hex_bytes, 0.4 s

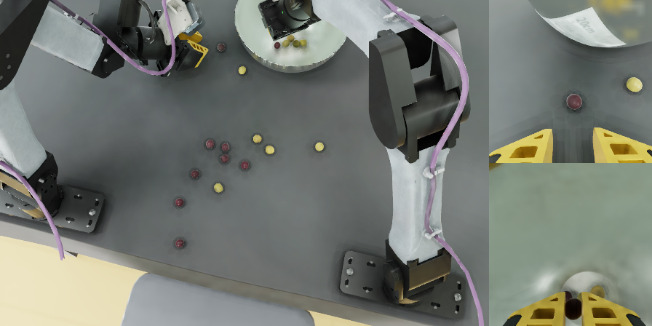R 68 798 576, -18 91 38, 91 1 42, 7. L -83 822 543, 79 53 32, 38 -1 -92, 24. Camera 858, 0 94 35, 100 0 0

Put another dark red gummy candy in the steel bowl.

7ED7FF8397F17E17FDFB97C67E687C7DD7CE7EFBD5
